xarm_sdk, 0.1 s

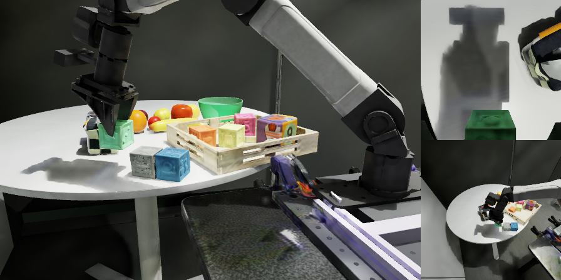R 335 386 98, 18 28 -94, 86 -51 2, 44. Camera -369 356 278, 93 -23 -29, -24 -97 0
arm.set_servo_cartesian([334.7, 385.5, 97.6, 179.1, -19.4, 59.5])
arm.set_gripper_position(504)

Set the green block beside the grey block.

arm.set_servo_cartesian([331.0, 386.3, 69.1, 179.6, -19.2, 58.9])
arm.set_gripper_position(0)
